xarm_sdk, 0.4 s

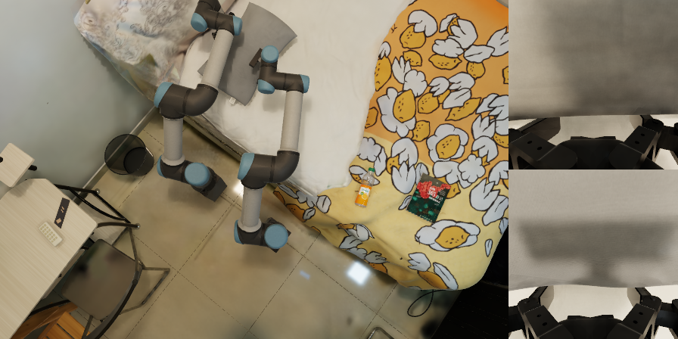R 614 283 -40, 8 8 -99, 99 6 8, 85. L 653 556 -27, 1 -40 -92, -100 2 -2, 85. Camera -13 -123 1558, 12 10 -99, 61 -79 0
right.set_servo_cartesian([613.6, 283.0, -40.4, 175.2, -4.4, 93.8])
right.set_gripper_position(849)
left.set_servo_cartesian([653.3, 556.0, -27.4, -178.5, -23.3, -91.8])
left.set_gripper_position(850)

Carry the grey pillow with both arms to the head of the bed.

right.set_servo_cartesian([610.8, 297.3, -65.3, 174.9, -5.1, 94.2])
left.set_servo_cartesian([654.4, 558.8, -55.2, -178.7, -23.7, -92.2])
